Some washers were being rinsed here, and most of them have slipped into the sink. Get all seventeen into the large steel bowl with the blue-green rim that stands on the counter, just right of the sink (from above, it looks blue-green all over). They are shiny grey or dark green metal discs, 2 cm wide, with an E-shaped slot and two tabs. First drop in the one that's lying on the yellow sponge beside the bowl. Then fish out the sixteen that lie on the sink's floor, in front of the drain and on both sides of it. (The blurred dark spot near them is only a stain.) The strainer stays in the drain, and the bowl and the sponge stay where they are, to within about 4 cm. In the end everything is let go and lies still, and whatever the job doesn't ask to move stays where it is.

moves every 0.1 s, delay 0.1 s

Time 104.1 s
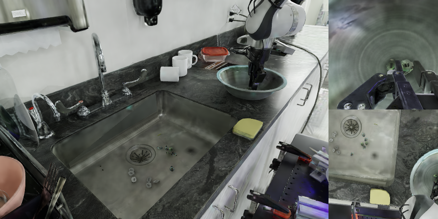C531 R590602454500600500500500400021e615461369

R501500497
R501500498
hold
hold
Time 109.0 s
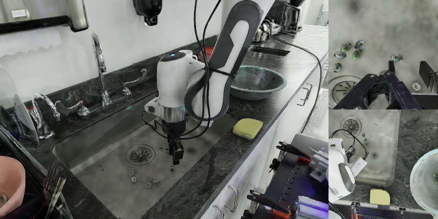C531 R505633382500600498520498402040e575479369

R494528503
R494525503
R494523503
R494520503
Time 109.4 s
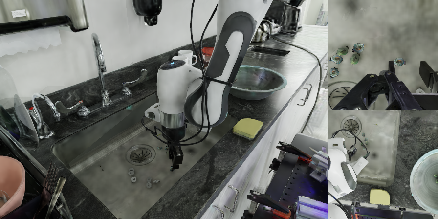C531 R505637382500600498520498402040e572481370

R495520502
R495520502
R495520502
R495517502
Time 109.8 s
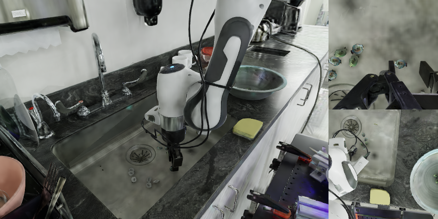C531 R504640382500600498520498402040e571483371

R496515503
R496513503
R496512503
R496511503
